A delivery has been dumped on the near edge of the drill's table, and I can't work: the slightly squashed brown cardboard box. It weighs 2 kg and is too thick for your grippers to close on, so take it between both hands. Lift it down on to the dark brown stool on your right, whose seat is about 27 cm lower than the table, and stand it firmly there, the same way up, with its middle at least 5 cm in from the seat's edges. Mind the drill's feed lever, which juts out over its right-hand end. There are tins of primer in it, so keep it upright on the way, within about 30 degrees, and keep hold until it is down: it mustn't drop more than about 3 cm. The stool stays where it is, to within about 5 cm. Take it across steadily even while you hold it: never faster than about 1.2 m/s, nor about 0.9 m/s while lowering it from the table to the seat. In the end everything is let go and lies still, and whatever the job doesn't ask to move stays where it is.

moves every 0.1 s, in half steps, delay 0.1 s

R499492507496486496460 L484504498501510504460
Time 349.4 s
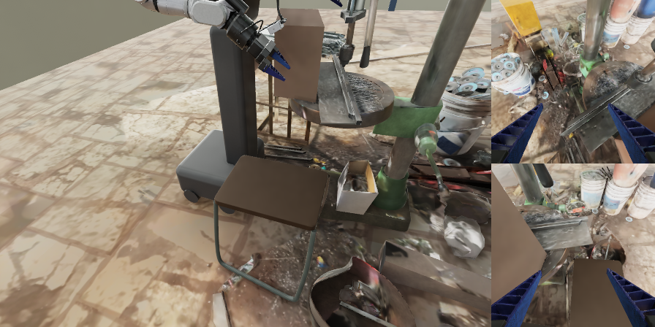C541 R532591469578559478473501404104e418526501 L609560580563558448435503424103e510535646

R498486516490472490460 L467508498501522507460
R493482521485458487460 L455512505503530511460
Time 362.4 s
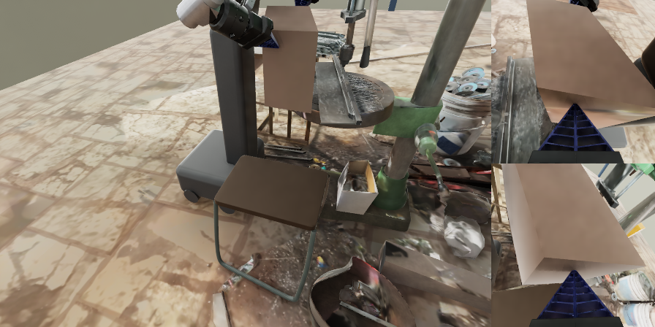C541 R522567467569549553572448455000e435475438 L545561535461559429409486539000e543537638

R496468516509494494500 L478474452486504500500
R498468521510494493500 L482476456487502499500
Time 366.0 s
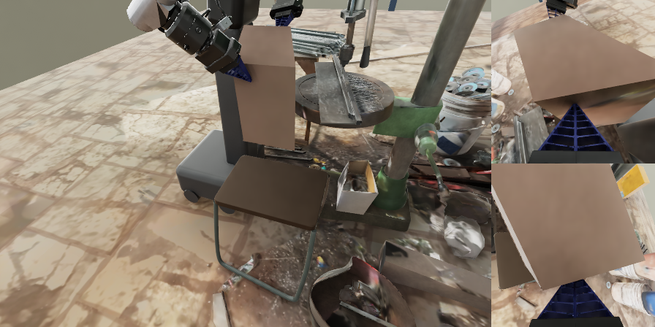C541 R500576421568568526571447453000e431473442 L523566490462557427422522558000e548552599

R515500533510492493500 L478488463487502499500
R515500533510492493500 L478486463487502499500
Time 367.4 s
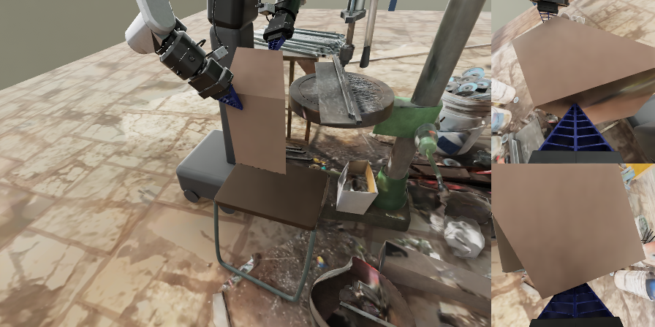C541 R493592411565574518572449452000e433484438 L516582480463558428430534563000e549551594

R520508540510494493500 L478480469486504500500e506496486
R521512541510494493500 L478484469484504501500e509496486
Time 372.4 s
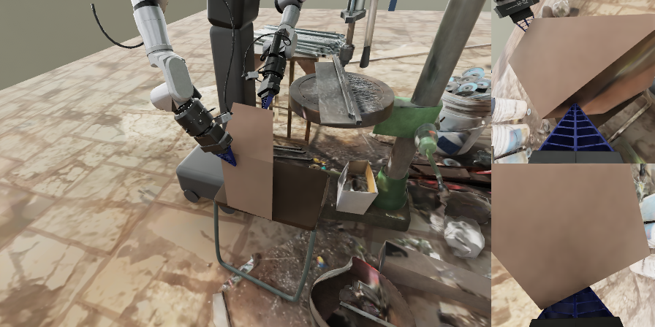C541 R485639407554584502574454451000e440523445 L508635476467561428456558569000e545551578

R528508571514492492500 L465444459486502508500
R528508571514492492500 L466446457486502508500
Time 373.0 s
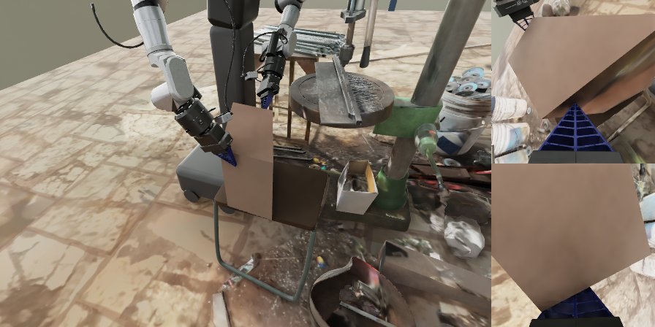C541 R485639407553584502574454451000e440523445 L508634476468561428456558569000e546551578

R528508571514492492500 L468446459486504508500
R528508571516492490500 L468446459486504508500
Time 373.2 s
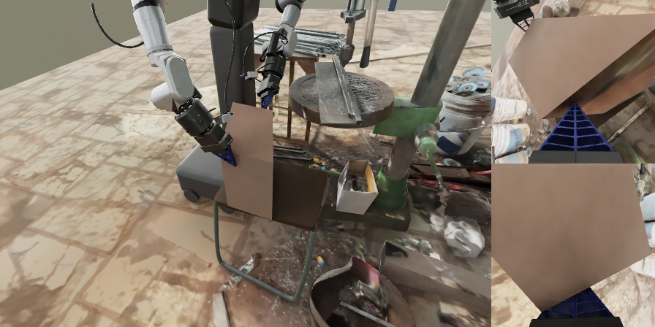C541 R485639407553585502575454452000e440523445 L508634476467561428456558569000e546551578

R528508571517494492500 L468446459484504507500
R528508571517494492500 L465446459484502507500
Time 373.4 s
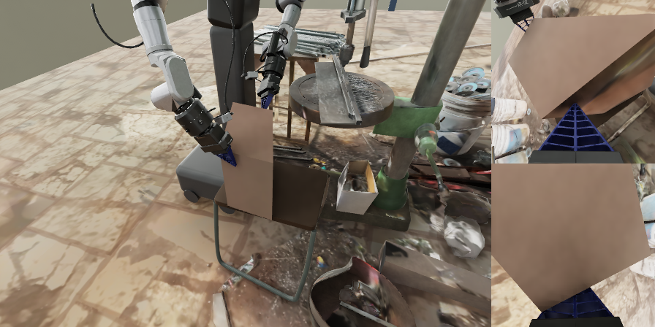C541 R485639407554584502574454452000e440523445 L508634476467561428457558569000e546550578

R528508571516492493500 L465446459484502510500
R528508571516492493500 L465446459484502510500
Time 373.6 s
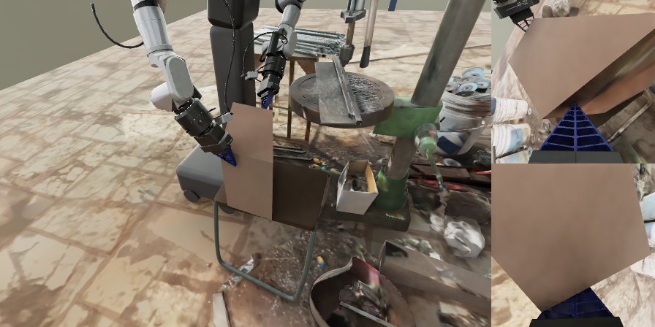C541 R485639407554584502574454451000e440523445 L508634476468561428457558569000e546551578

R528508571516492493500 L466446457486504508500
R528508571514492492500 L468446459486504508500
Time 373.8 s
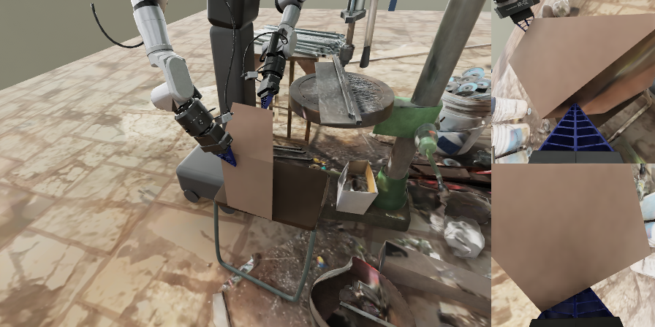C541 R485639407553585502574454451000e440523445 L508634476468561428456558569000e546551578

R528508571514492492500 L466446457486504508500
R528508571517492492500 L465446459484502510500
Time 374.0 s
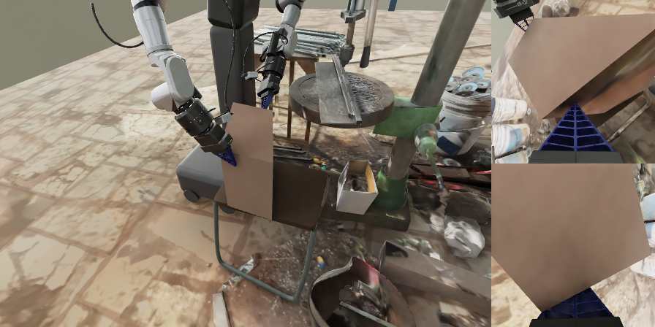C541 R485639407553585502575454452000e440523445 L508634476467561428456558569000e546550578

R529508569517492492500 L465446459484502510500
R529508569517492492500 L465446459484502510500
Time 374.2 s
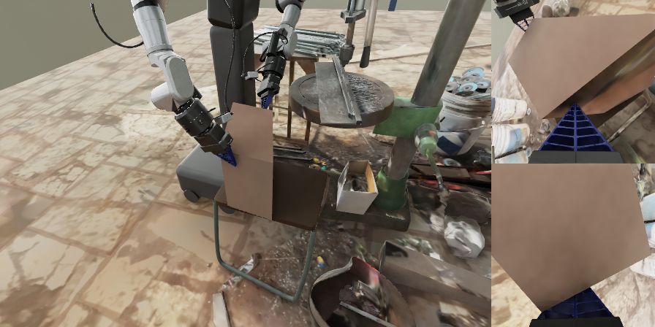C541 R485639407553585502575454452000e440523445 L508634476467561428456558569000e546550578

R528508571517492492500 L468446459484504507500
R528508571514492492500 L468446459484504507500
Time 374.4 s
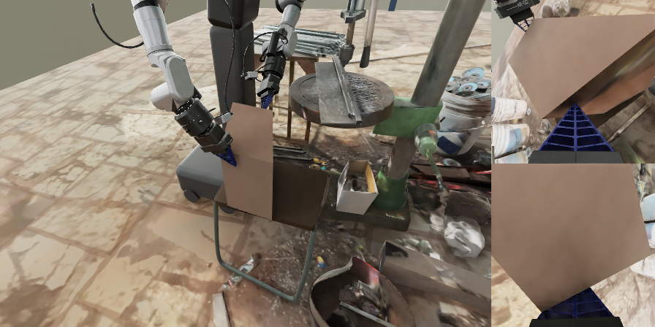C541 R485639407553585502575454452000e440523445 L508634476467561428456558569000e546551578

R528508571514494492500 L468446459486502508500
R528508571517494492500 L468446459486502508500
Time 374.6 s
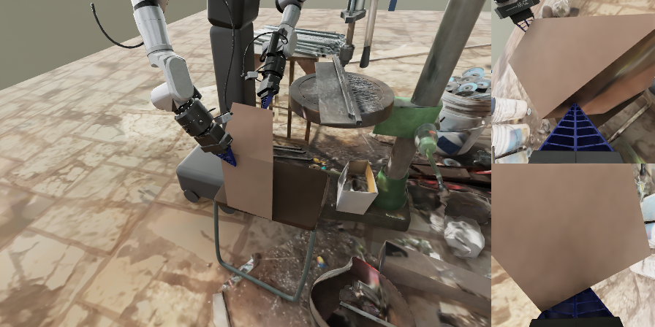C541 R485639407553585502575454452000e440523445 L508634476467561428456558569000e546551578

R528508571517494492500 L468446459486504508500
R528508571517492492500 L468446459486504508500
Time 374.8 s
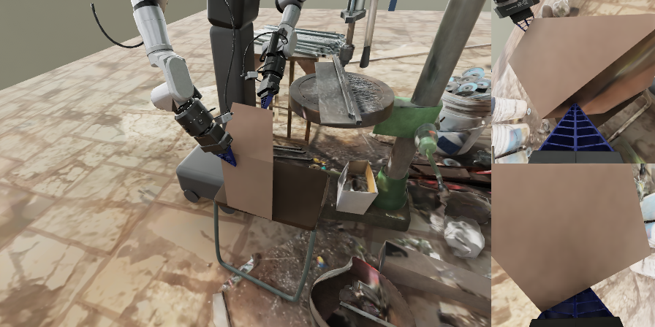C541 R485639407553585502574454452000e440523445 L508634476468561428456558569000e546551578

R528508571517492492500 L466446457483502508500e489502489
R528508571516492493500 L465446459483502508500
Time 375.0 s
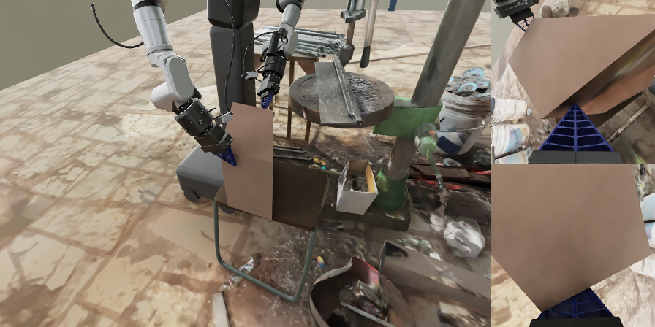C541 R485639407553584502574454451000e440523445 L508634476468561428457558569000e546551578

R528508571516492493500 L466446460484502510500
R528508571514492492500 L468446459486502508500
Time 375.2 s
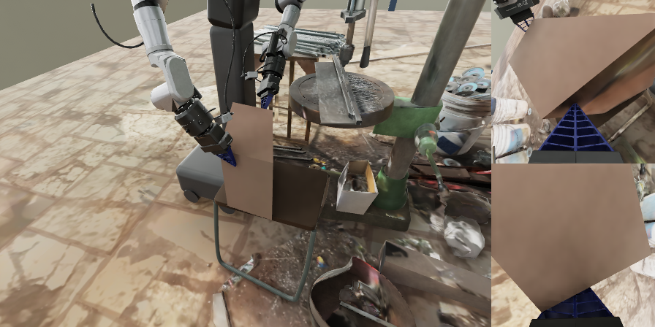C541 R485640407553585502574454451000e440523445 L508634476468561428457558569000e546551578

R528508571516492490500 L468446459486502508500
R529508569517494492500 L468446459486504508500
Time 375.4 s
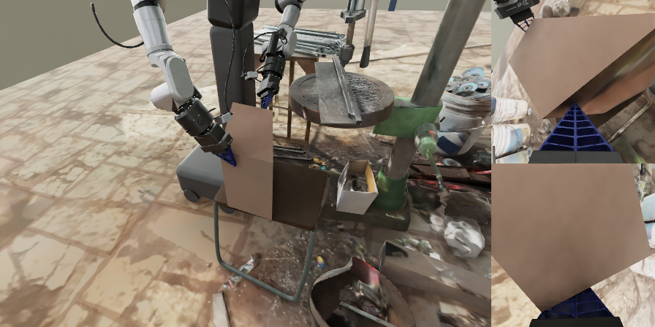C541 R485640407553585502575454452000e440523445 L508634476468561428456558569000e546551578

R529508569517494492500 L468446459486504508500
R528508571516492493500 L466446457484504510500
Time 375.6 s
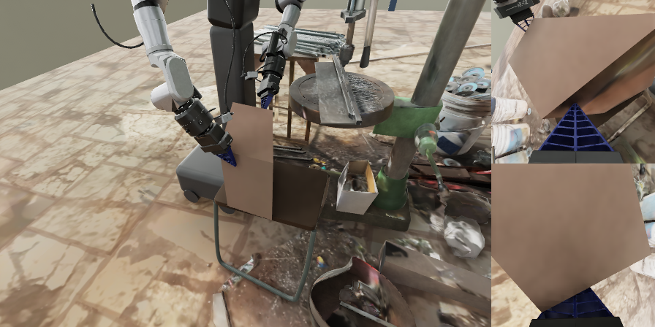C541 R485640407554584502574454451000e440523445 L508634476468561428457558569000e546551578

R528508571516492493500 L465446459484502510500
R528508571514492492500 L465446459486502508500
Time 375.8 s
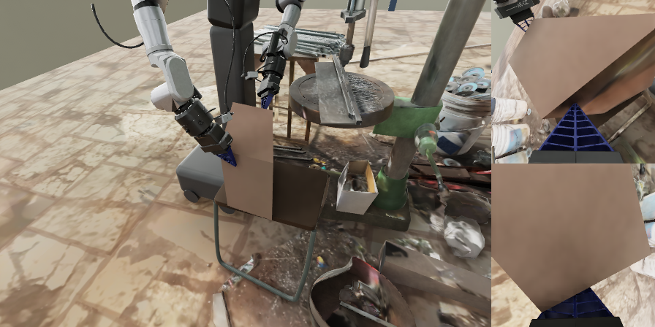C541 R485640407553584502574454451000e440523445 L508634476467561428456558569000e546551578

R528508571514492492500 L466446457486502508500
R529508569517492492500 L466446457486504508500
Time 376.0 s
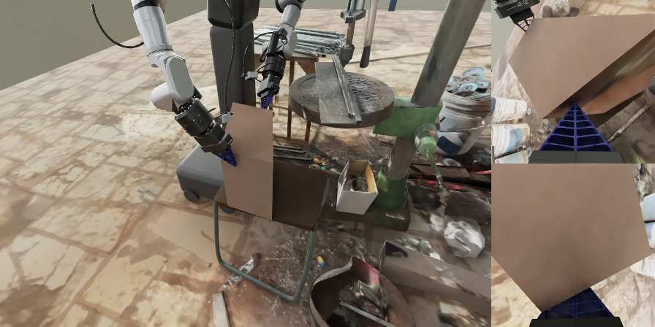C541 R485640407553585502575454452000e440523445 L508634476468561428456558569000e546551578

R529508569517492492500 L466446457486504508500
R528508571516492493500 L466446457484504507500
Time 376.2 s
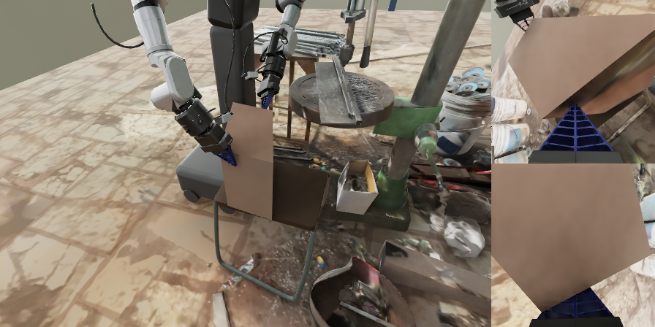C541 R485640407553584502574454452000e440523445 L508634476467561428456558569000e546550578

R526508569514492492500 L465446459484502510500
R528508571514492492500 L465446459484502510500
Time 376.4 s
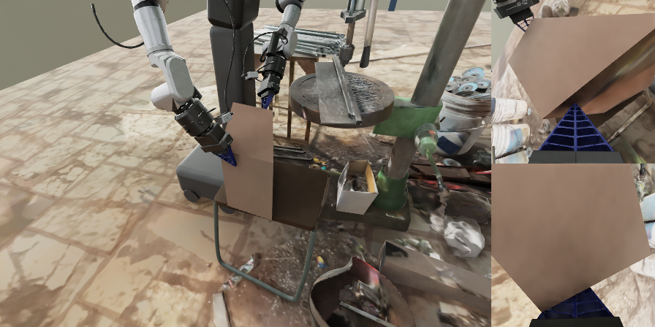C541 R485640407553585502575454452000e440523445 L508634476468561428457558569000e546550578

R529508569517494492500 L465446459484502510500
R529508569517494492500 L466446457486502508500
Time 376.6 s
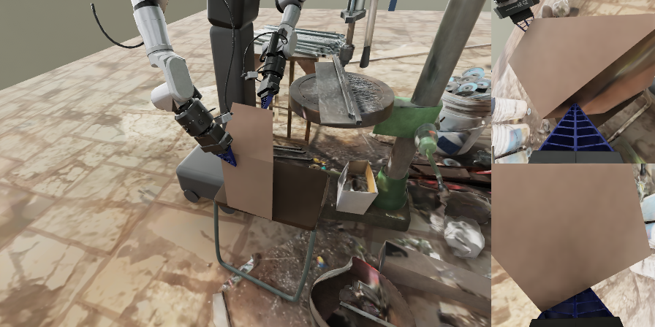C541 R485640407553585502575454452000e440523445 L508634476467561428456558569000e546551578

R528508571516492493500 L466446457486504508500
R528508571516492493500 L468446459486504508500
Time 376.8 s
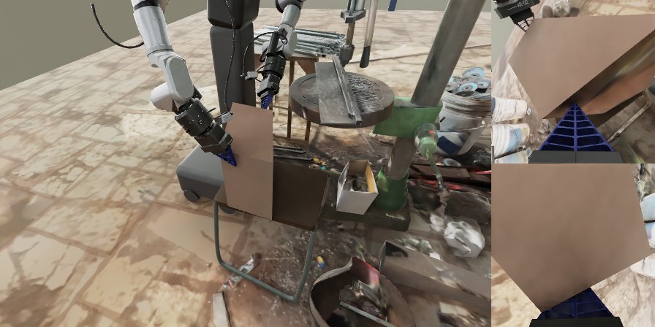C541 R485640407553585502574454451000e440523445 L508634476467561428456558569000e546551578

R528508571514492492500 L466446457484504507500
R528508571514492492500 L466446457483502508500
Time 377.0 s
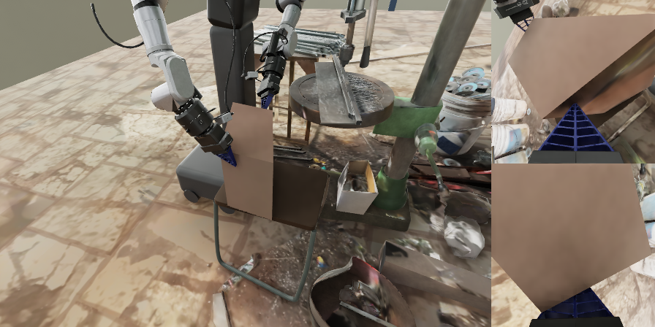C541 R485640407553585502575454452000e440523445 L508634476467561428456558569000e546550578

R528508571517494492500 L466446457484502510500
R529508569517494492500 L466446457486502508500
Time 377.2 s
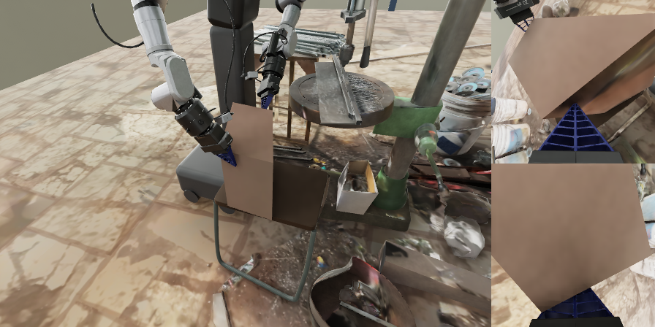C541 R485640407553585502575454452000e440523445 L508634476468561428456558569000e546551578

R529508569517492492500 L466446457486504508500
R528508571517492492500 L466444457486504508500
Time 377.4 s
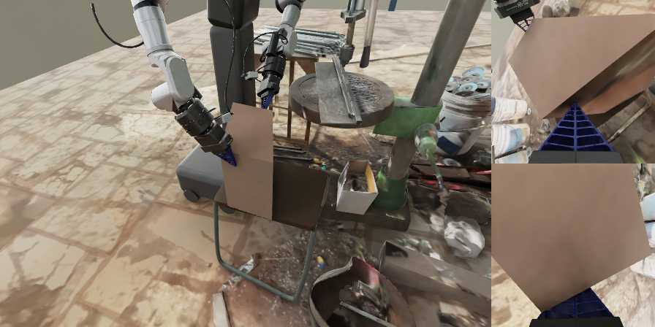C541 R485640407553585502574454451000e440523445 L508634476468561428456558569000e546551578

R526508569514492492500 L465446459486504508500
R526508569514492492500 L465446459486502508500
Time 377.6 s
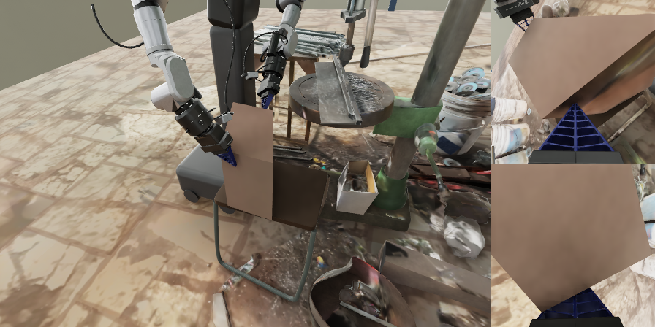C541 R485640407553585502575454452000e440523445 L508634476467561428456558569000e546550578

R528508571517494492500 L465446459484502510500
R529508569517494492500 L465446459484502510500
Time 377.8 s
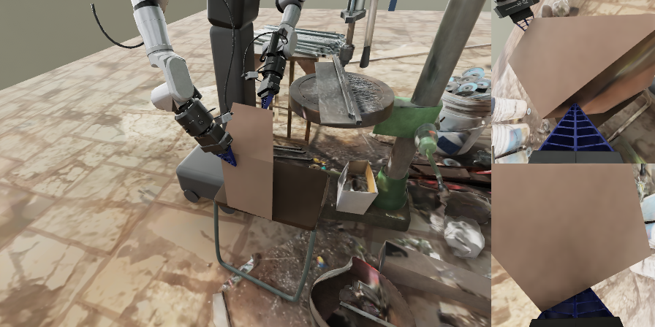C541 R485640407553584502575454452000e440523445 L508634476468561428456558569000e546550578

R528508568516492493500 L465446459483504508500
R529508569516492493500 L465446459484504507500
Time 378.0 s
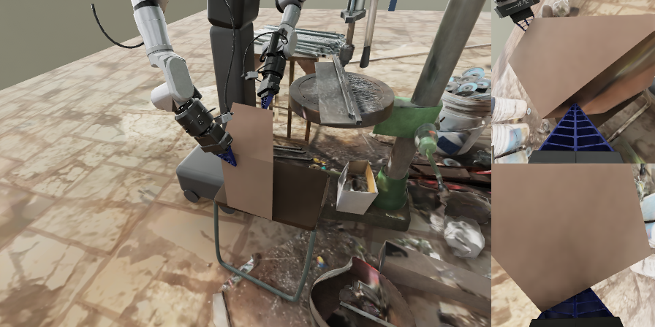C541 R485640407553585502574454451000e440523445 L508634476468561428456558569000e546551578

R528508571514492492500 L465446459486504508500
R528508571514492492500 L465446459486502508500
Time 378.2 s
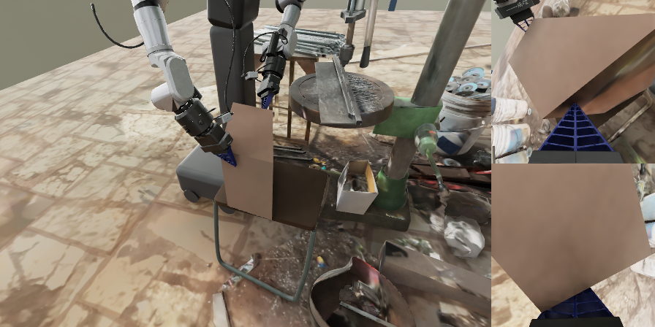C541 R485640407553585502575454452000e440523445 L508634476468561428456558569000e546551578

R520502543517494492540 L478456472486502508540
R510498516517494492540 L489468486484504510540
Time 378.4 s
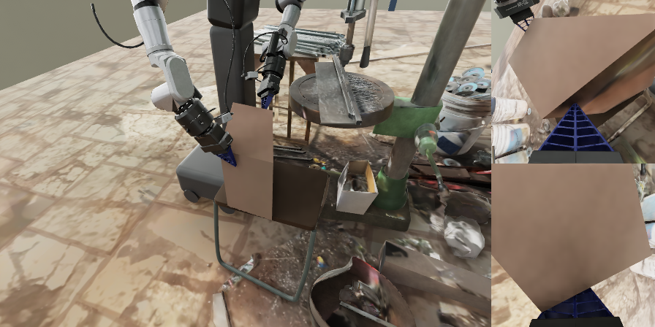C541 R485639406554584503575454452004e441523445 L508634476468561428456558569004e546551578

R501496499513494493540 L499472501486504508540
R490500490509496497540 L513480518490502504540
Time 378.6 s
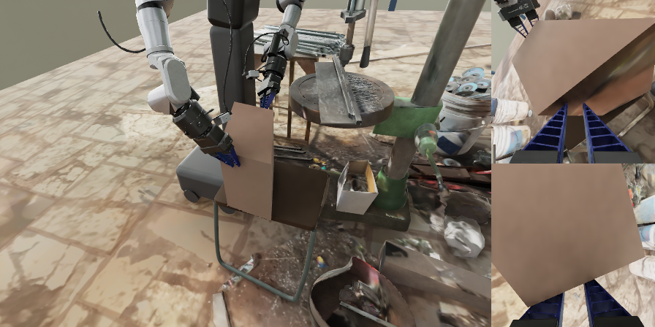C541 R486638404557582508574454451041e445526444 L510633478465557426455560567040e548550580

R483484483506498500539 L511464528493502504539
R486460469500500500524e496478484 L514456540497500503524
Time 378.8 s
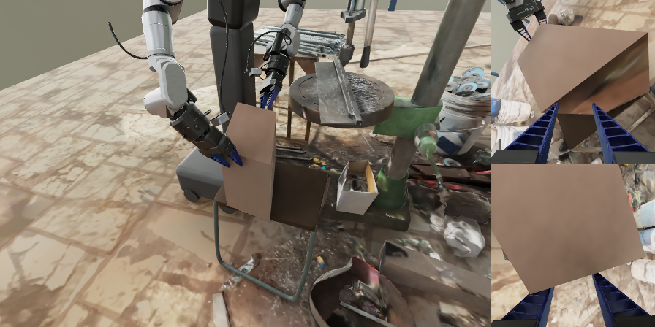C541 R485638404556582510574455451064e448527444 L510631480464555425455561566063e550550583

R489440472500500500508 L514440540499500501508
R490432484 L510424533
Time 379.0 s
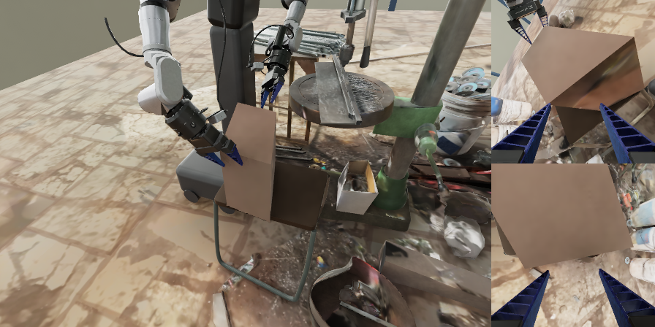C541 R483631400556582510575455451080e445522441 L513625486464555425455560566079e555548591

R494434491 L506420523
R497440497 L507426516
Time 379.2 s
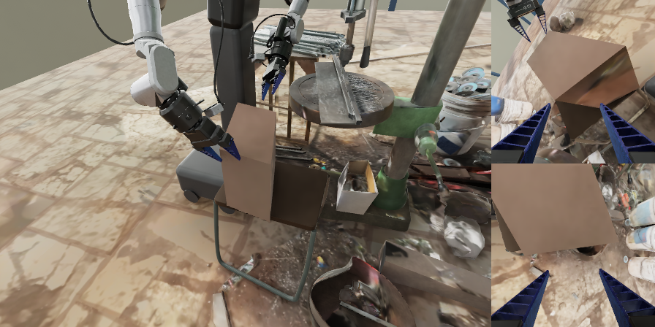C541 R482623398556582510575455451080e442515439 L514618489464555425455561566079e559546596

R500466503 L500454506
R501490504 L499482499
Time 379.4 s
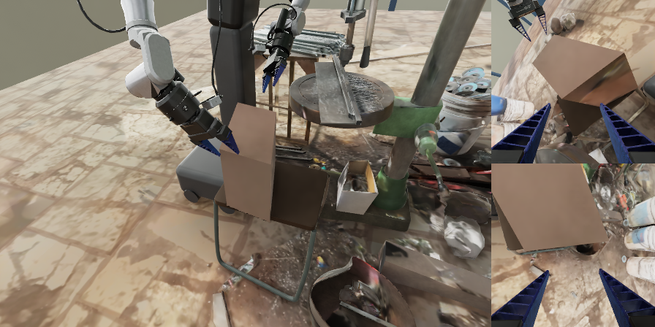C541 R482619397556582510575455451080e440511438 L515612490464554424455561565079e560544599

R501500504
hold
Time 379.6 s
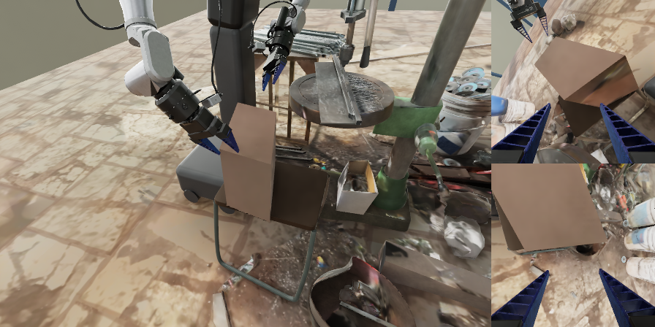C541 R482619398556582511575455451080e439510438 L514612490464554424455561565079e561544599

hold
hold
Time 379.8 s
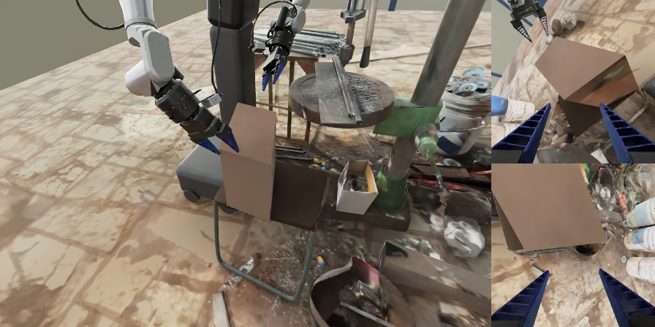C541 R482619398556582510575455451080e439510438 L515612490464554424455561565079e561544599

hold
hold
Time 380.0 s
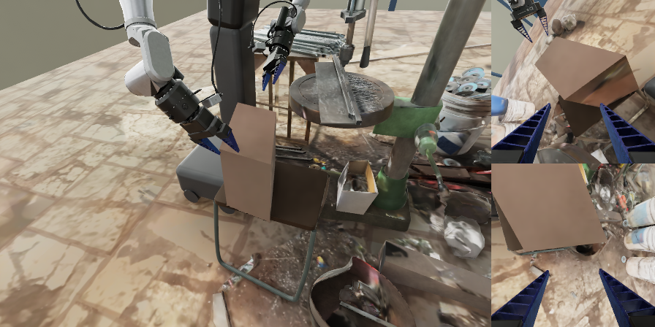C541 R482619398556582510575455451080e439510438 L515612490464554424455561565079e561544599

hold
hold
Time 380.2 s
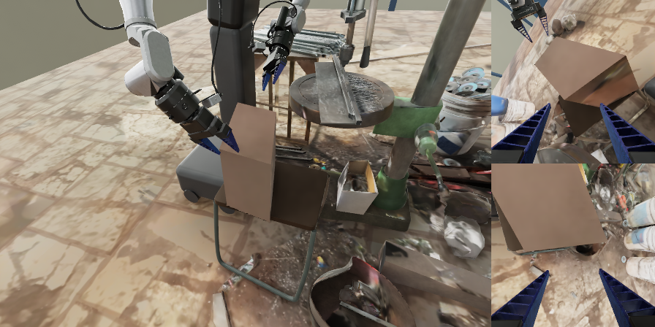C541 R482619398556582510575455451080e439510438 L515612490464554424455561565079e561544599

hold
hold
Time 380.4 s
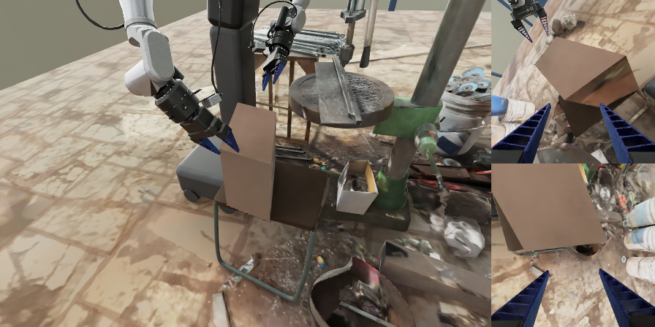C541 R482619398556582511575455451080e439510438 L515612490464554424455561565079e561544599

hold
hold
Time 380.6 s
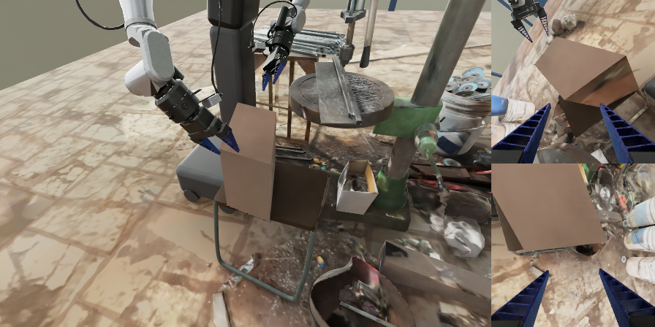C541 R482619398556582511575455451080e439510438 L514612490464554424455561565079e561544599

hold
hold
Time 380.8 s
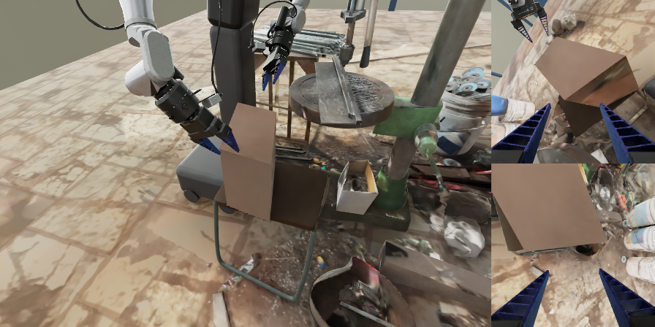C541 R482619398556582511575455451080e439510438 L514612490464554424455561565079e561544599

done
